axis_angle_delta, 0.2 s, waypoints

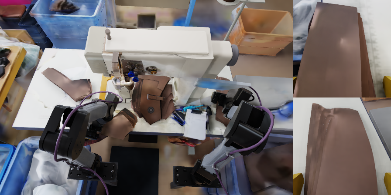R 400 -405 37, 76 -15 -63, -20 -98 0, 93. L 206 280 13, 3 58 -82, 100 -4 1, 92. Camera -94 7 864, 49 1 -87, 5 -100 2

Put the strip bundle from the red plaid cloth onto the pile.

right position: -0.1 0.2 -0.2; rotation: 0.68 0.55 0.49 0.8; gripper: 5.7
left position: -0.3 -0.1 -0.1; rotation: -0.60 0.61 0.51 0.9; gripper: 5.5
